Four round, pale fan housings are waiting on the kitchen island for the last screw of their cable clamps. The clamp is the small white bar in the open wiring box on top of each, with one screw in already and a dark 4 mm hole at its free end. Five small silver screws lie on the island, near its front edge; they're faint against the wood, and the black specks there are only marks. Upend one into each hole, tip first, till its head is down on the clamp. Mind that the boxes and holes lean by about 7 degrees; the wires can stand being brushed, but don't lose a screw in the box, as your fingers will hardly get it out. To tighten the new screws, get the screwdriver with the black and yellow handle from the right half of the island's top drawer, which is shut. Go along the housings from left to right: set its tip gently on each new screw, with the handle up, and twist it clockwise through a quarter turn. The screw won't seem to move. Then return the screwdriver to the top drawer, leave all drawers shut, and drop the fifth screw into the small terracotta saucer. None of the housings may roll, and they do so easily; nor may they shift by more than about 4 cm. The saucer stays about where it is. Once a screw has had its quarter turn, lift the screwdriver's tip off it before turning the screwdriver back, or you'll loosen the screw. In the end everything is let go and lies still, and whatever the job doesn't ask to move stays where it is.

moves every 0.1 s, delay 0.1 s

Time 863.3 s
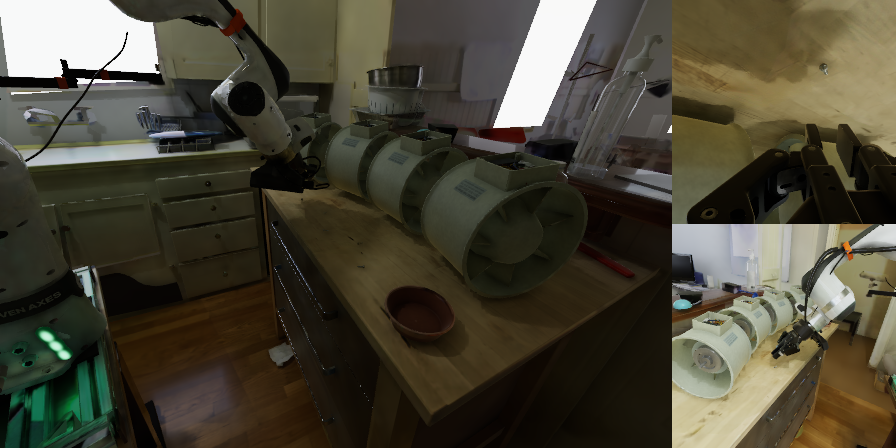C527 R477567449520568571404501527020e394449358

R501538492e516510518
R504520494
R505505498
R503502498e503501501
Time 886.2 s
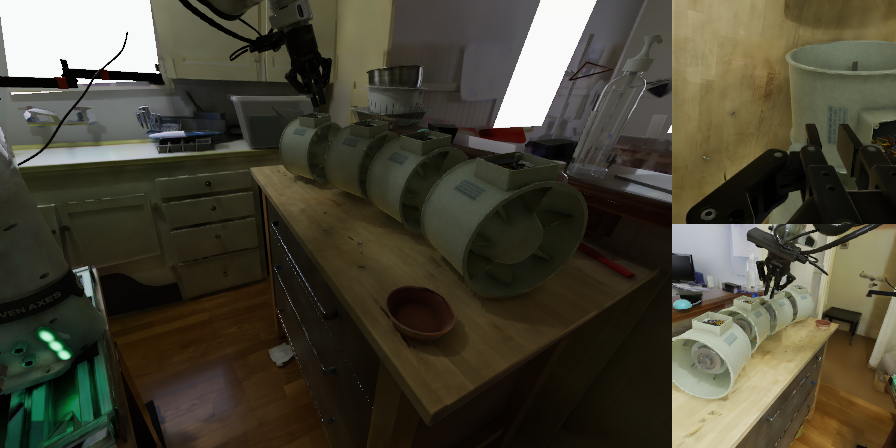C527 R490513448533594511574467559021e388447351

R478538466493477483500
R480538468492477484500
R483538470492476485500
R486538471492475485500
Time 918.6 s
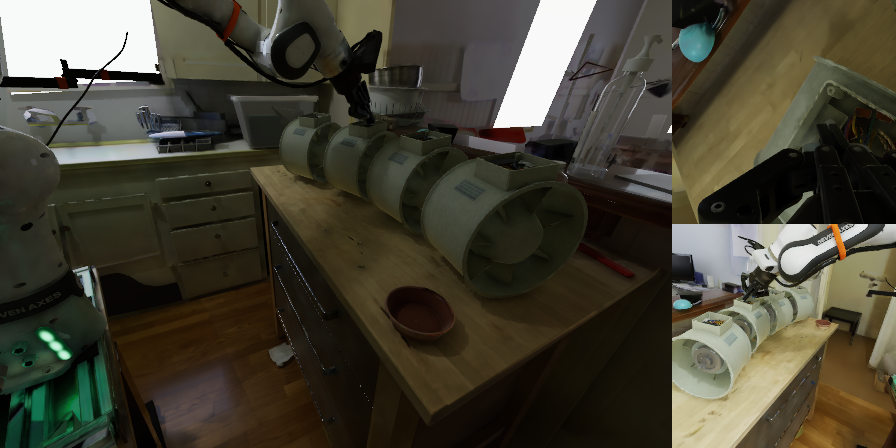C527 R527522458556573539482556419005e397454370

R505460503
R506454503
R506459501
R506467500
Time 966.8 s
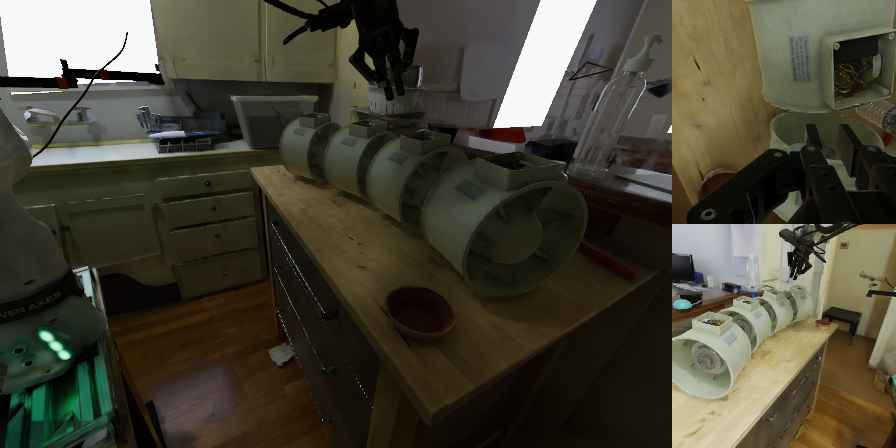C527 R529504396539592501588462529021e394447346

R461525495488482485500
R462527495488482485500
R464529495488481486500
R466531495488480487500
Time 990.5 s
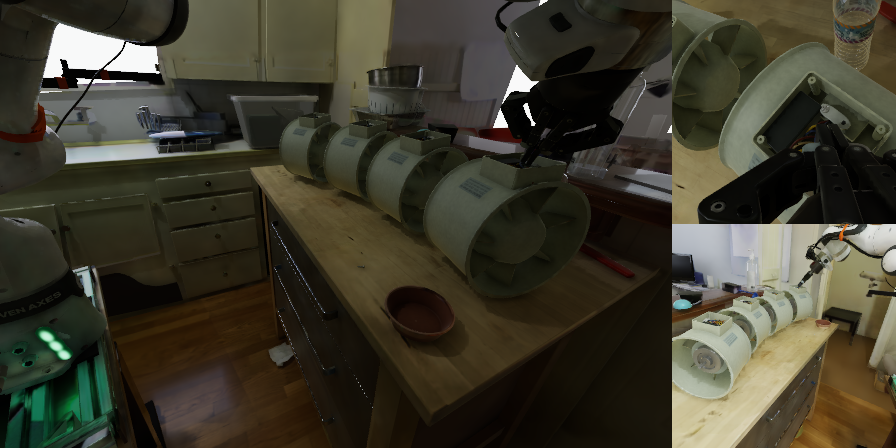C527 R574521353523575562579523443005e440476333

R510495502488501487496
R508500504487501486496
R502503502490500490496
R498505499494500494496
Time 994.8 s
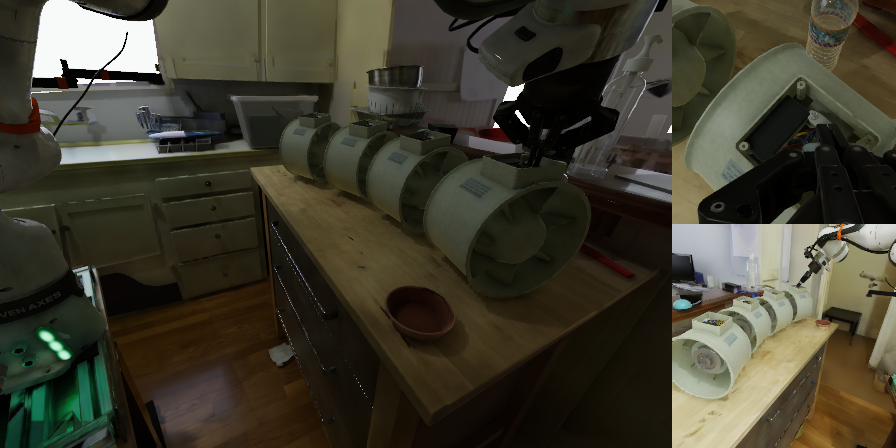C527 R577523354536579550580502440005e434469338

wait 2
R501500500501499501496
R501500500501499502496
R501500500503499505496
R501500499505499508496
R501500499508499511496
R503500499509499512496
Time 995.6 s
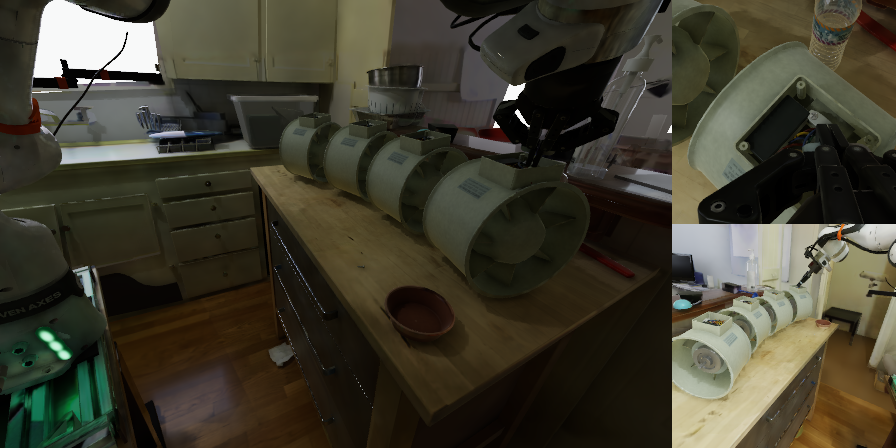C527 R576523354533579552580506440005e435470337

R504501499509500512496
R505501499509500511496
R504500499507500509496
R503500499506500507496
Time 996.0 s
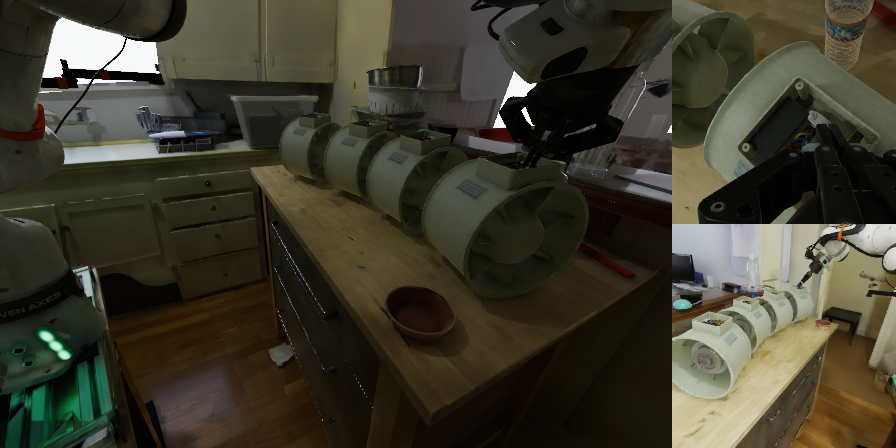C527 R575523353525577559579518442005e439475334

R501500499504500504496
R500500499503500503496
R498500499502500502496
R497500499
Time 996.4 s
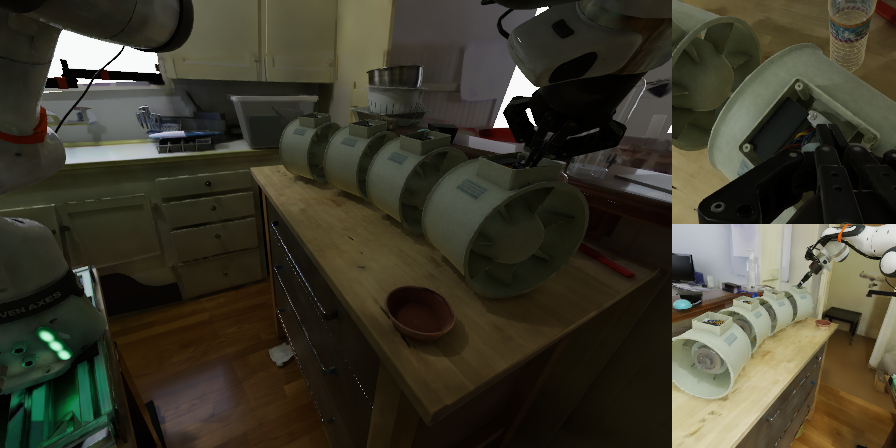C527 R575523353523576561579522443005e441478333

R497500499
R496500499501500501496
R496500499
R496500499
R496500499
R496500499
R496500499
R496500499
R497500499
R498500499
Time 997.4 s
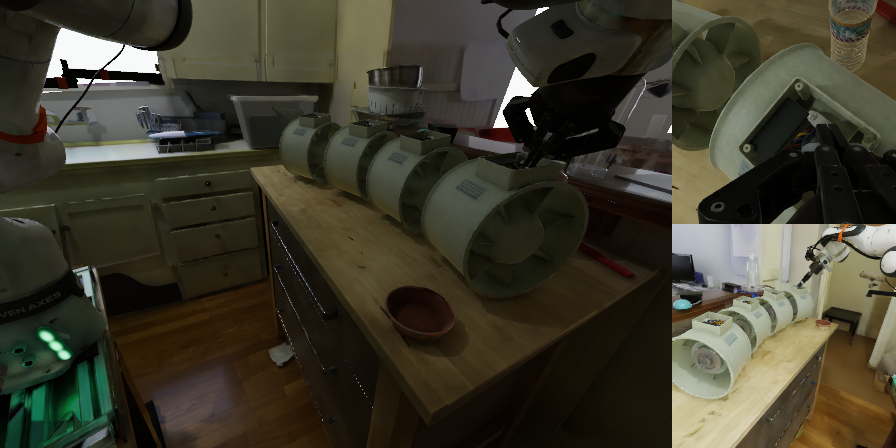C527 R575523353523575562579522443005e441477333

hold
hold
hold
R499500499500500500514
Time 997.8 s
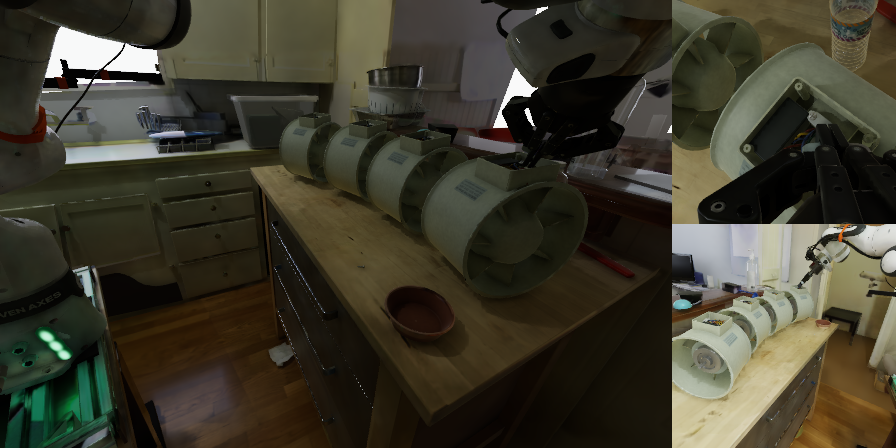C527 R575523353523575562579523443005e441477333

R499500499500500500506
R500500499500500500505
hold
R500498501
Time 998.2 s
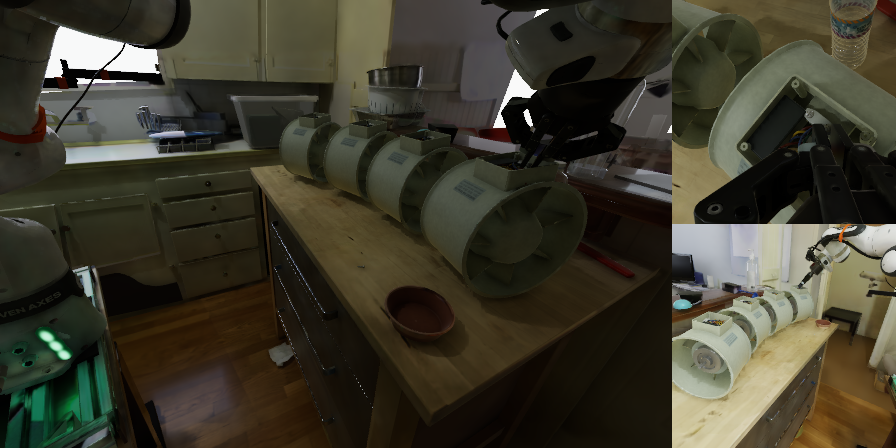C527 R574524353523575562579523443010e441477333

R501498501
R501498501
R501498501
R501498501
R501498501
hold
R500497500
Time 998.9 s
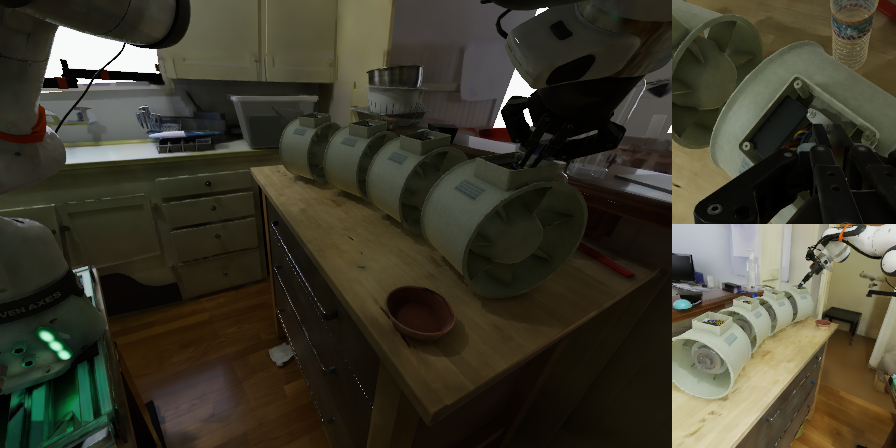C527 R574523353523575562579523443010e441477333

R500496500
R499493500
R499490499
R498488494
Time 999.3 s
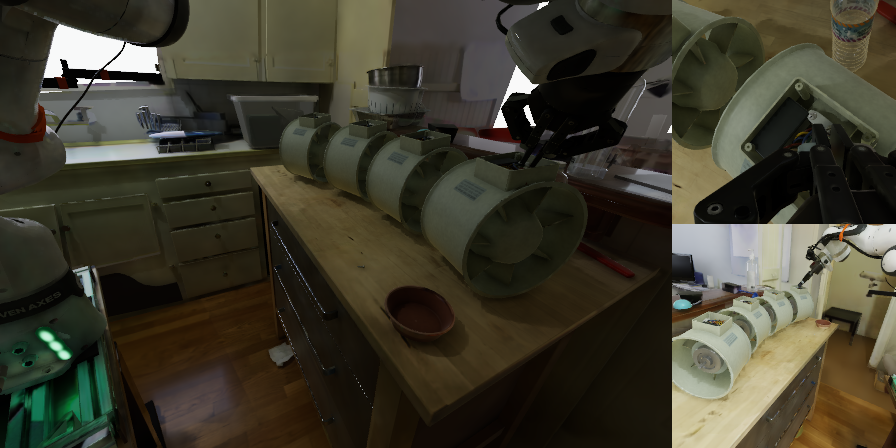C527 R574522353523575562579523443010e440476332

R498487488
R499488484
R499491483
R501495487
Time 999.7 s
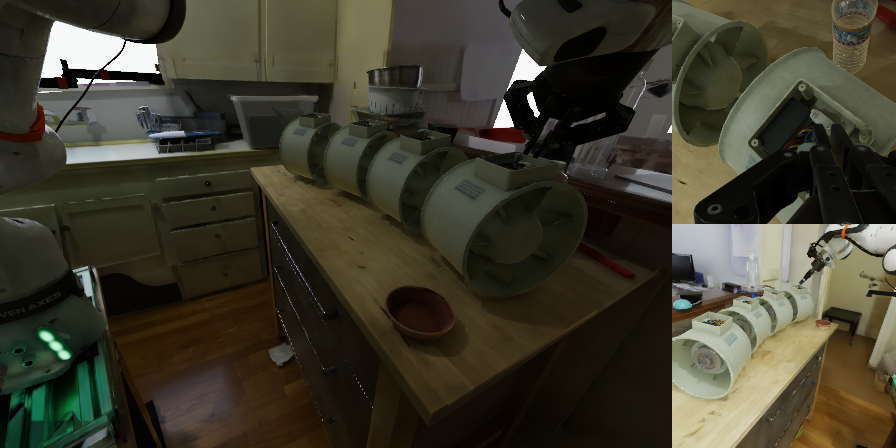C527 R573518351523575562580522444010e440476332

R502498492
R502500496
R503501497
R503501497
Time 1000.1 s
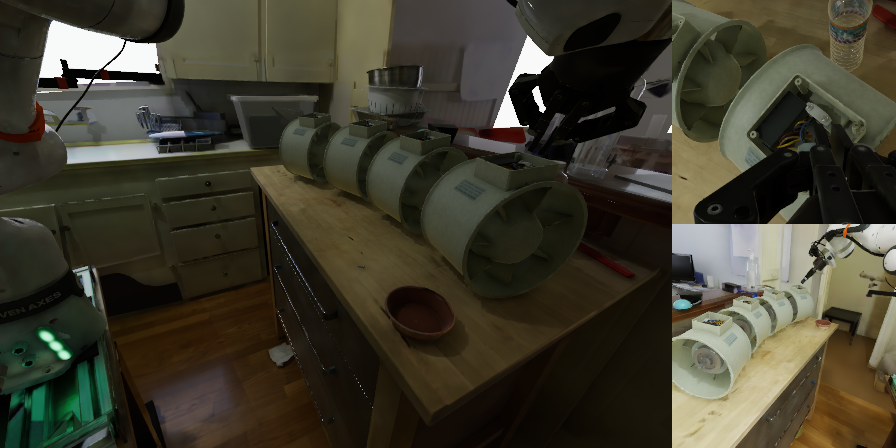C527 R573517349523574563580523444010e440476331

R503501497
R503502497
R503502497
R503503498
R503503499
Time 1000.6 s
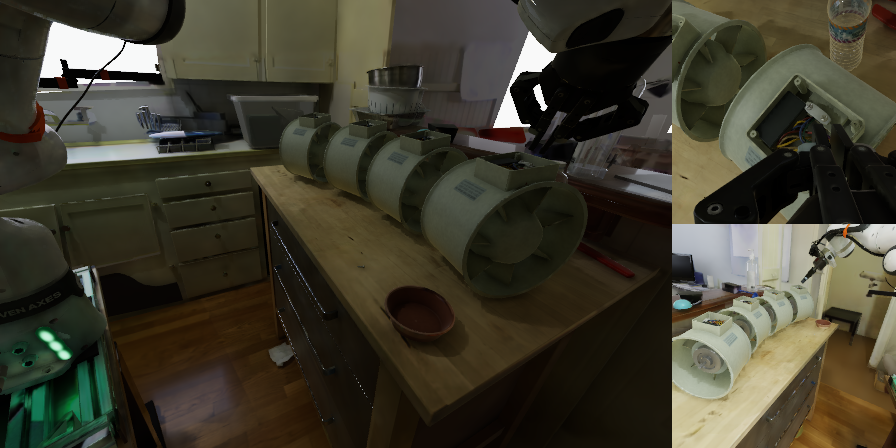C527 R573517349523575562579523443010e440476331

R502502499
hold
hold
hold
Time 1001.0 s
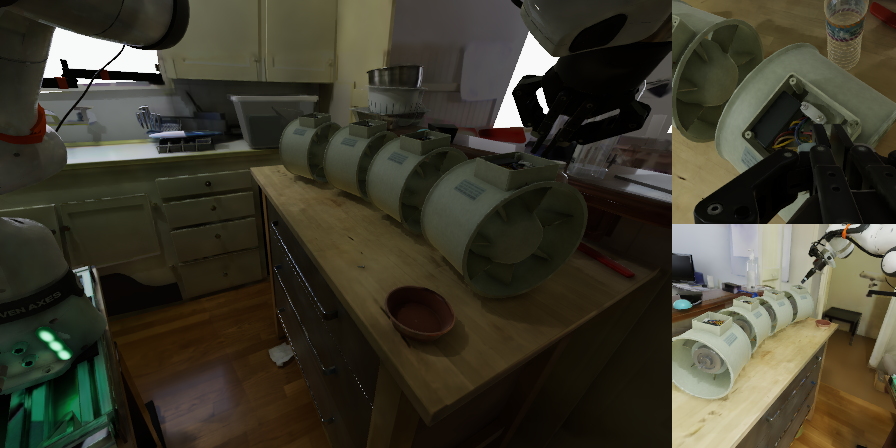C527 R574517348523575562579523443010e441477330

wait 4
R496496501
R493493502
R484486507499497499527
R475481512498494499527
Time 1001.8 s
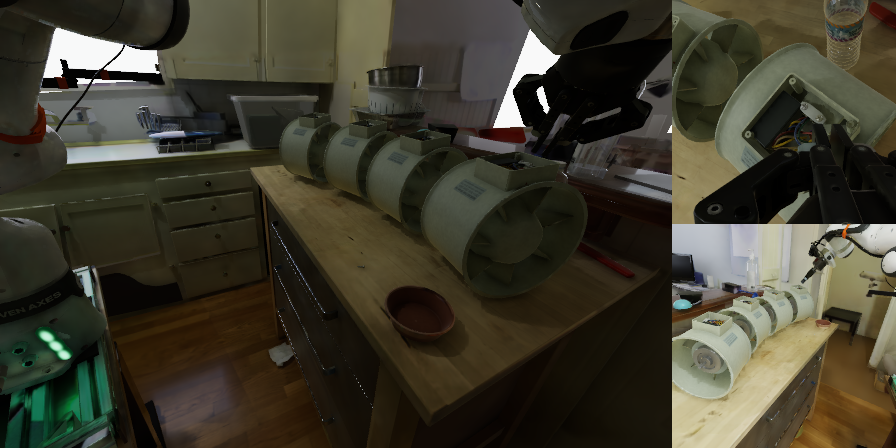C527 R573517348523575562579523443011e440477331

R465478520496490498525
R458479527495487497516
R458484528495487497507
R455489530495486497500
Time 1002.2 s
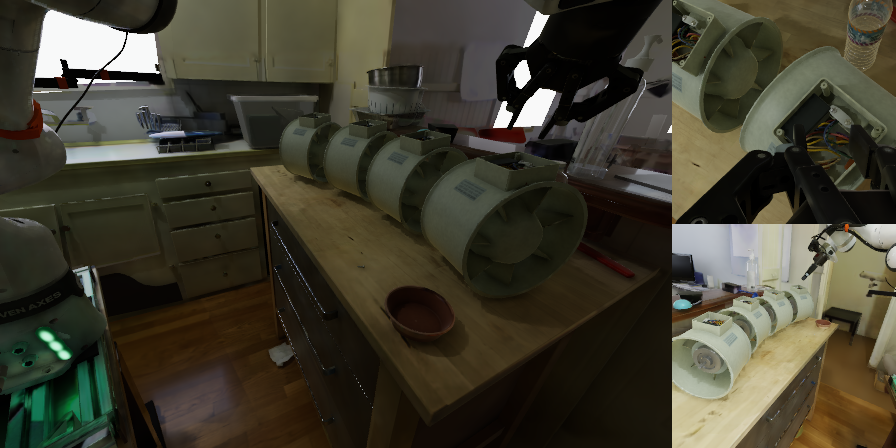C527 R567510353519577560583520449038e437472332

R453494531494485496500
R453497531494484496500
R451498533494483496500
R450498534494482496500
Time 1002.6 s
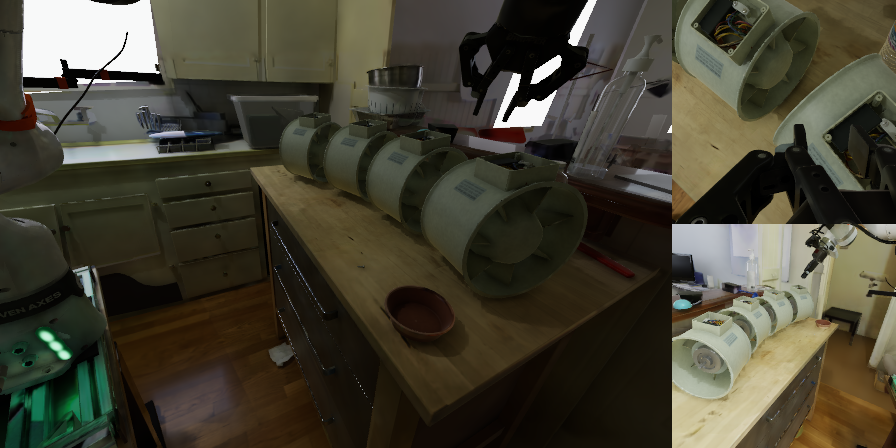C527 R557507361513581557590514459037e430465336

R452499531494482496500
R451499531494481496500
R450500531493481495500
R455501528494483496500
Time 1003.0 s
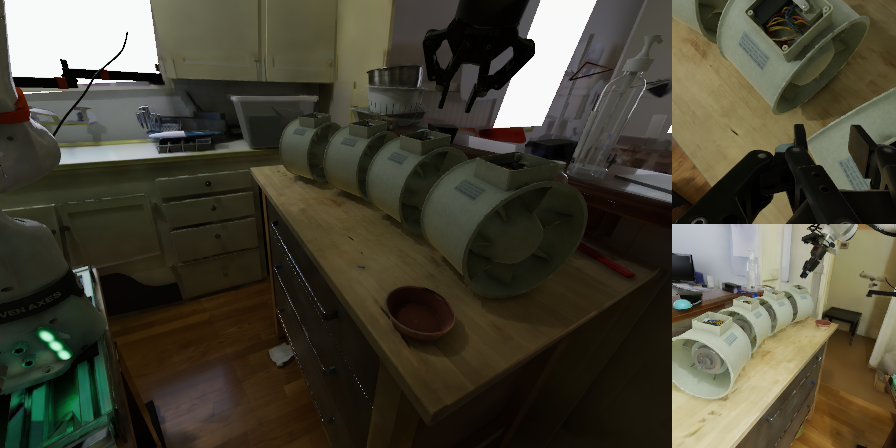C527 R546506369506585553596509474037e423460339

R453501529494481496500
R452502530493480495500
R457503525494482496500
R456504527493481496500
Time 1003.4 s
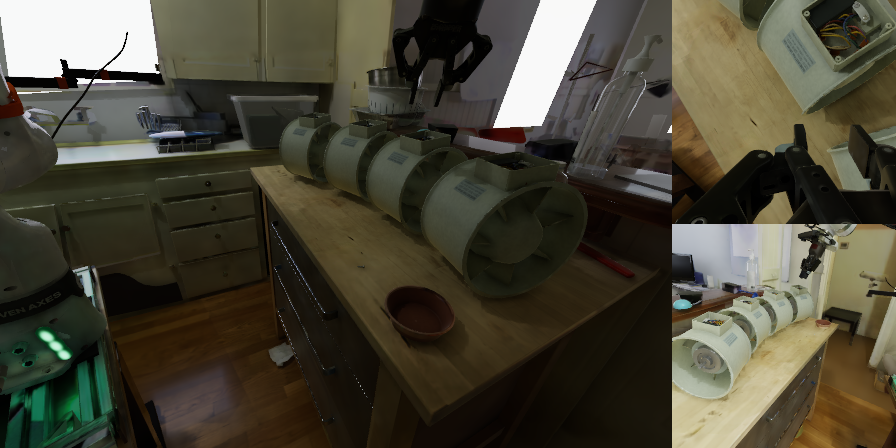C527 R536505377501589546599505489037e416455342

R454505527493479495500
R460505523494482496500
R457506525493480496500
R455507525492478495500
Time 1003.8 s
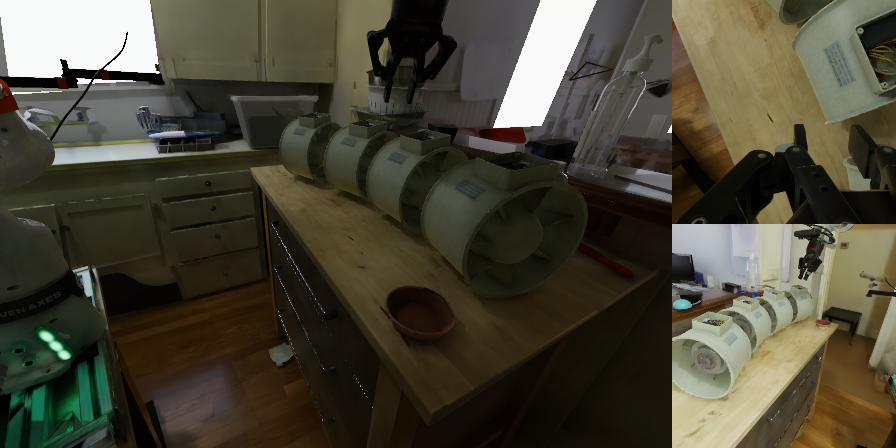C527 R527505385496592539600502506037e411453344

R461507520494482496500
R459508522493480496500
R457509523492478495500
R454512525490475495500
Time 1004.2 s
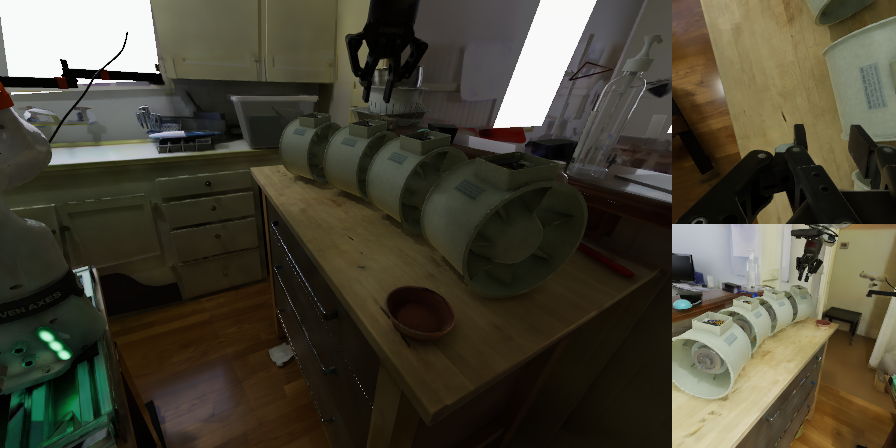C527 R518506391493595531597500522037e406451345

R452513528489474494500
R452514527489473494500
R454515525489473494500
R456516523490473494500
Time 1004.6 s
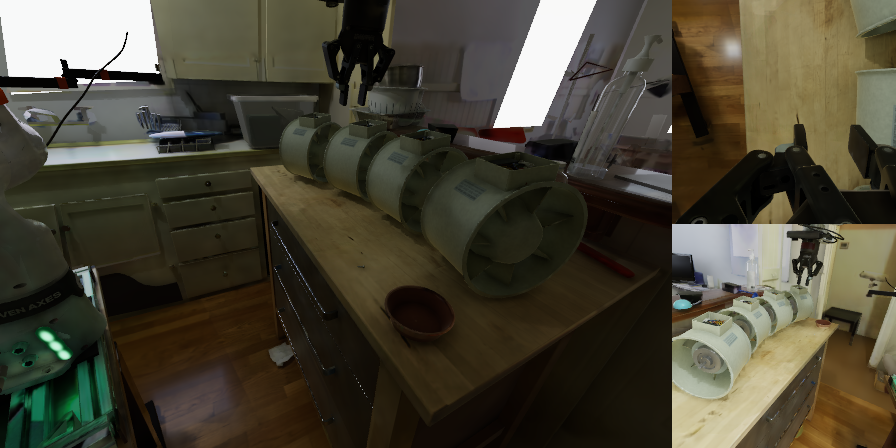C527 R507508399492598517590500544037e400449347

R458518521490472494500
R460519520489472493500
R462521520489472493500
R464522520490471492500
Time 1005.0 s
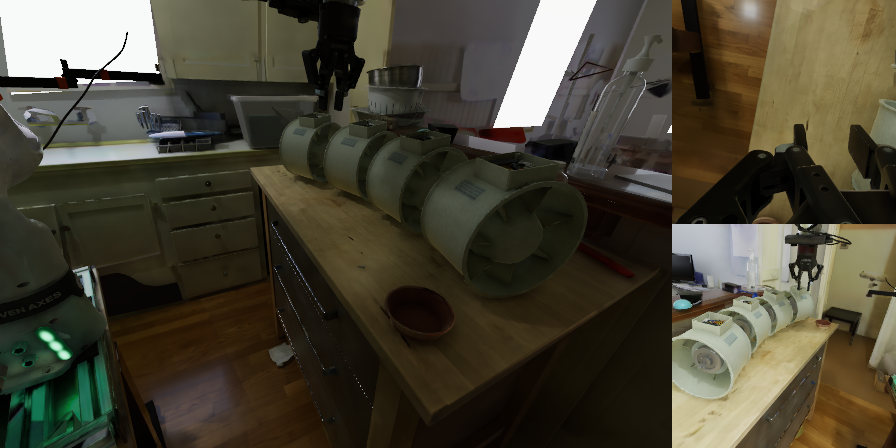C527 R497512406493600503577504564037e395448348

R465522520490471492500
R466523518490471493500
R466524517490471493500
R467525516490471493500
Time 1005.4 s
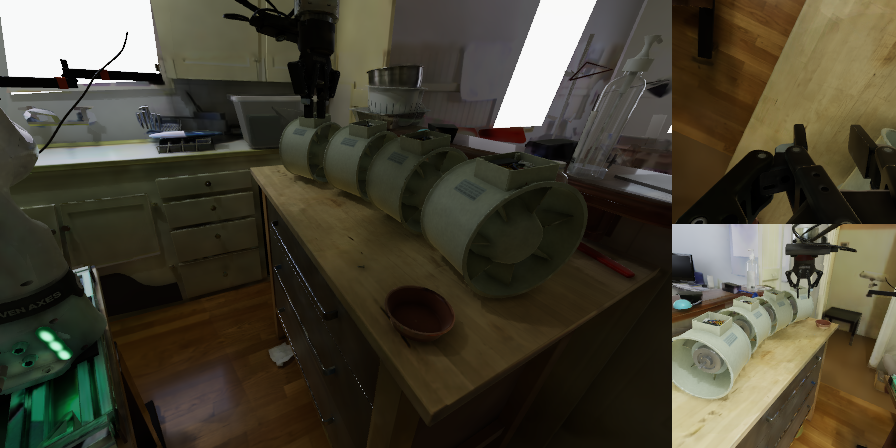C527 R488517412499599489559509580037e391447349

R468526516489471493500
R469526515489471493500
R469527514489470493500
R470527514490470494500
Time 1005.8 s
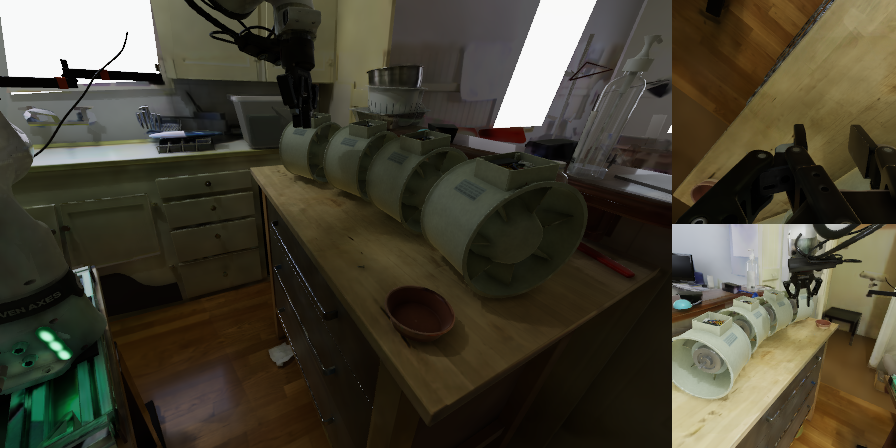C527 R481523417509597478540517590037e387446350

R471528512490470494500
R472528512489470494500
R472529511489470494500
R472530511489470495500
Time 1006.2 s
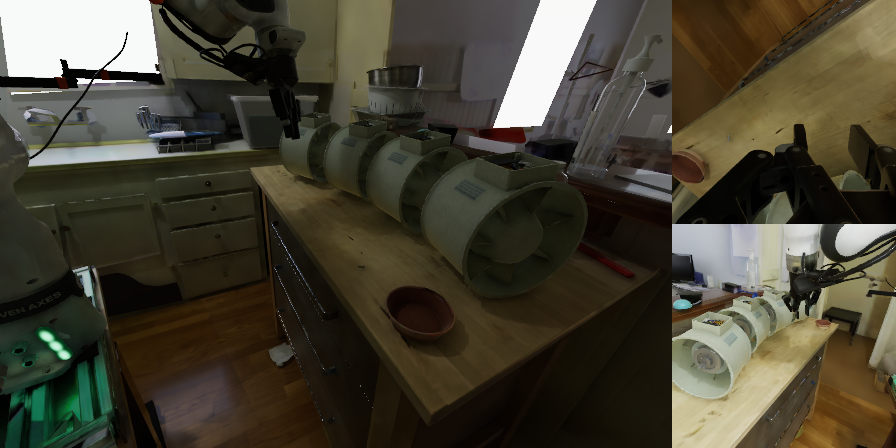C527 R475530422521593470518526595037e385446351

R472530511489470495500
R473531510489470495500
R474531510489469495500
R474532510488469495500
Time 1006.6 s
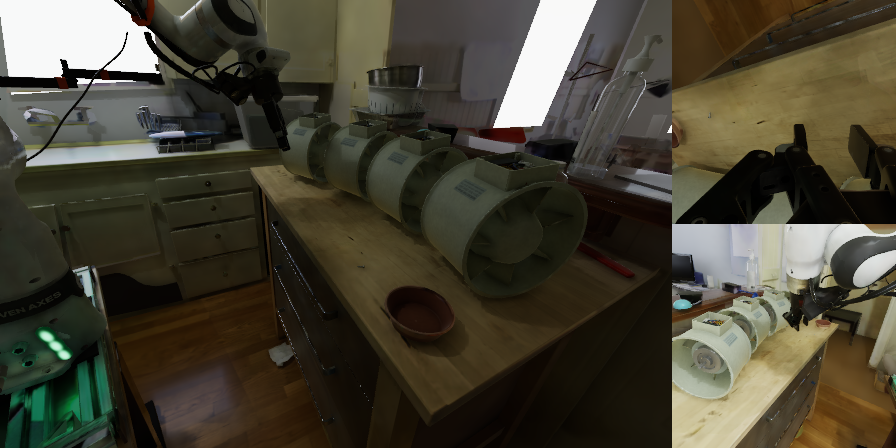C527 R469538426534588466497537593037e383446352

R474533509488469496500
R474535510488469496500
R474536510488469497500
R475538511487469497500
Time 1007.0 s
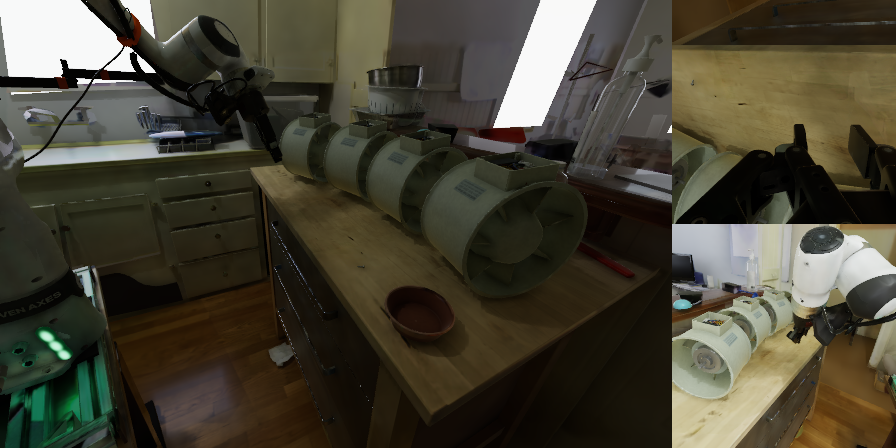C527 R464546430549581467477549584037e382446353

R475539511487470497500
R475541511487470498500
R475541511487470498500
R475542511487470499500
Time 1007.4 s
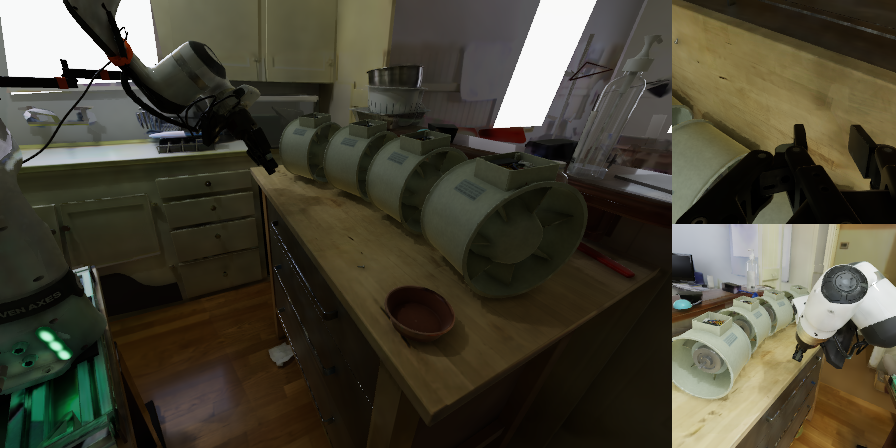C527 R460553433560574470463559572037e382447355

R474542511486471499500
R474543511486471499500
R473544511486471499500
R473546511486471499500
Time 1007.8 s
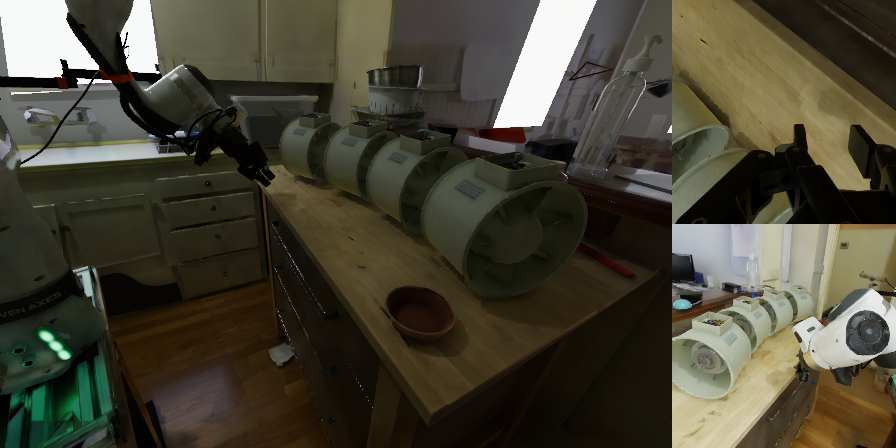C527 R456564438572567479450570550037e385448359

R472547510486471499500
R472549510486471499500
R471550509486472499500
R470551509486472499500
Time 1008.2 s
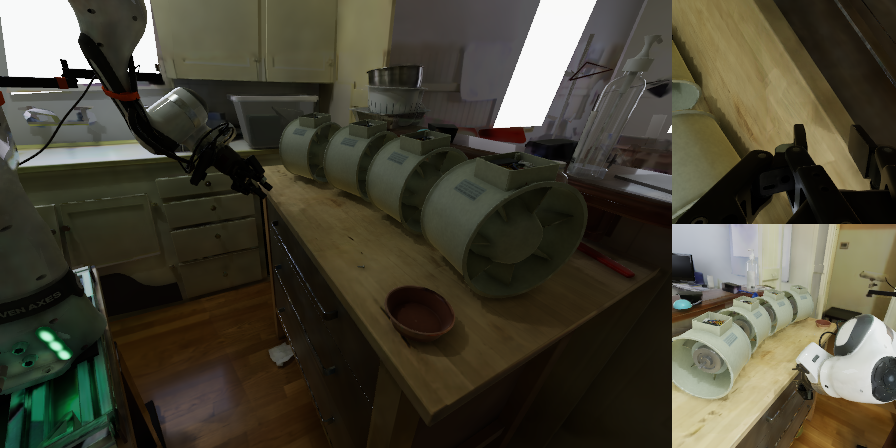C527 R452575442579560490444578527037e390451365

R470551508485472499500
R471551508485473499500
R472550506485474499500
R477538501488481499500
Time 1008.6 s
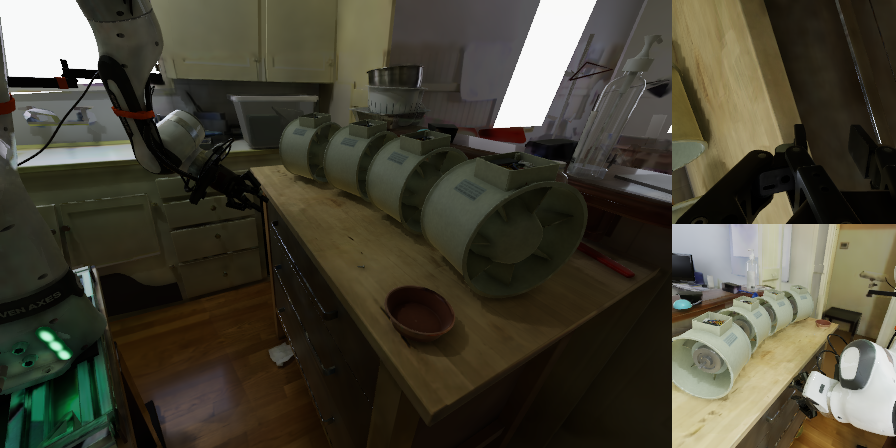C527 R447587447582557504443582503037e396455372

R482535499489483499500
R486532500490485499500
R488530501490485499500
R488525499492489500500
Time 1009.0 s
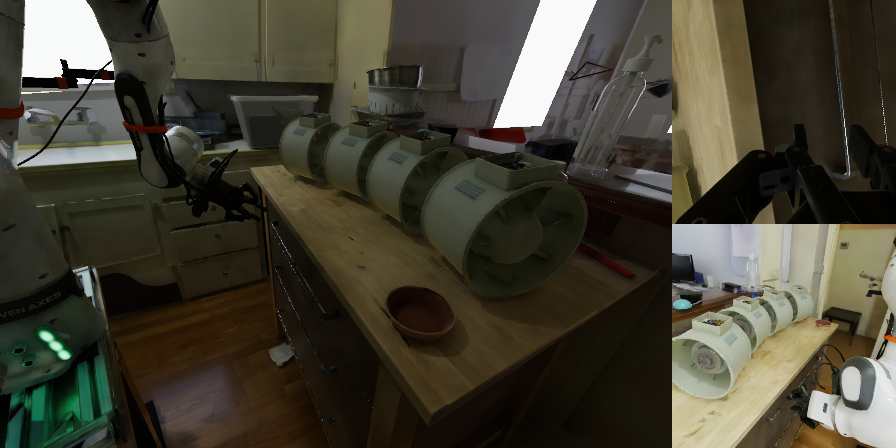C527 R446596450583555512446584488037e400459378

R490523498492491501500
R491520498493492501500
R491519498493492501500
R491518498493492501500
